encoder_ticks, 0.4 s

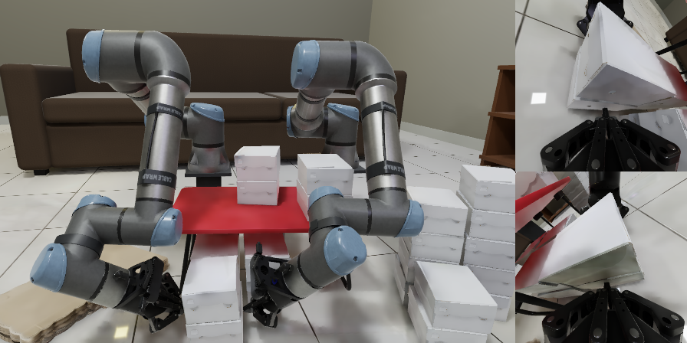R joints -99 -151 -87 -67 133 -97, 552 -291 51, -29 74 -61, 87 -6 -50, 0. L joints -101 -153 -77 -66 54 82, 565 -152 53, -45 -51 -73, -87 5 50, 1. Camera 1203 -216 569, -95 12 -28, 12 99 1
918,329,1059,1291,3559,949,0,903,310,1172,1299,2665,2979,1

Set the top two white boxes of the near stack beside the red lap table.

917,339,1036,1305,3560,946,0,900,322,1147,1315,2661,2977,0
